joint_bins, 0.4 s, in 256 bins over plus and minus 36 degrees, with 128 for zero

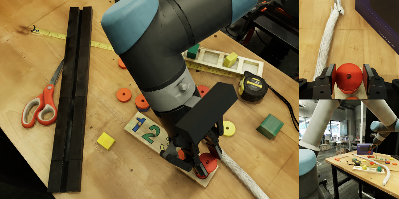R joints -194 -62 94 -108 -54 -112, 633 133 89, -5 61 -79, 100 7 0, 33. Camera 780 149 538, -30 -35 -89, -75 67 -1

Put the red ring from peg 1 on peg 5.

128 128 129 127 128 128 60
